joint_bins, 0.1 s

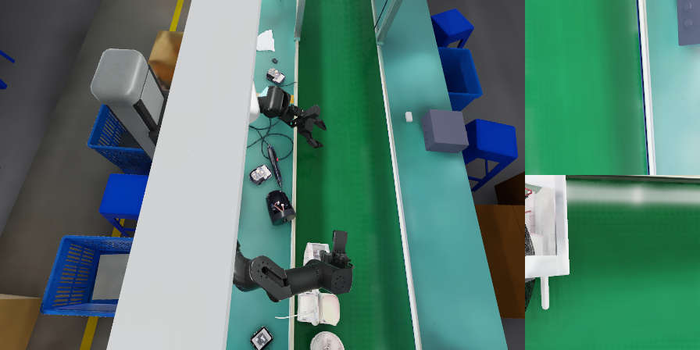R joints 99 -121 -73 -75 -30 5 56, 477 -328 124, 2 37 -93, 100 -4 0, 15. L joints 11 12 1 -126 12 55 -2, 481 223 138, 80 -14 -58, -17 -99 1, 92. Camera 214 -514 1368, -3 39 -92, 100 7 0

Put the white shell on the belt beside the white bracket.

129 128 128 129 128 127 128 0 128 128 128 128 128 128 128 255
